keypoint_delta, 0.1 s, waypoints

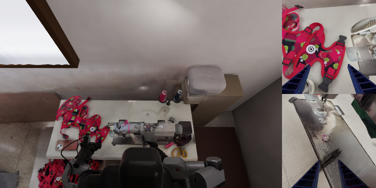R 14 1242 194, -58 57 58, 45 -37 82, 38. L -363 1171 224, 7 64 76, 100 0 -10, 80. Camera 1297, -1 89 45, 100 1 0

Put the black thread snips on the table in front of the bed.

R498510499491491506517509506 L500501499504498500495499501
